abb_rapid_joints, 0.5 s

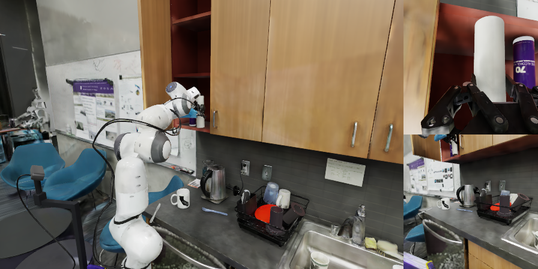R joints -25 0 25 -84 -20 145 19, 736 -24 637, 86 -19 -47, 19 98 -5, 51. Camera -590 -442 794, 93 29 -22, 29 -96 0
MoveAbsJ [-24.7,0.3,25.1,-83.9,-19.9,144.8,19.0], vmax, fine, tool0;
g_MoveTo 50.7;

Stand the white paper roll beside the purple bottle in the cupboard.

MoveAbsJ [-20.7,13.9,25.0,-68.5,-26.9,141.2,23.0], vmax, fine, tool0;
g_MoveTo 10.8;
